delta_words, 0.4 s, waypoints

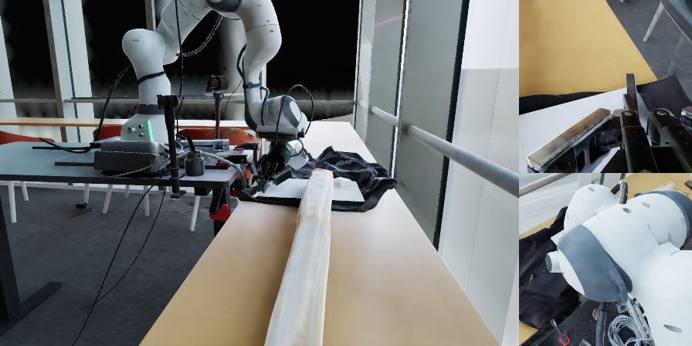R 7 292 1001, -38 48 -79, -90 0 43, 10. Camera 325, 0 24 97, 100 0 0

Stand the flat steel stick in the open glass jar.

R up 19 away 5 tipaway 1 cw 3 tipright 3 close 10
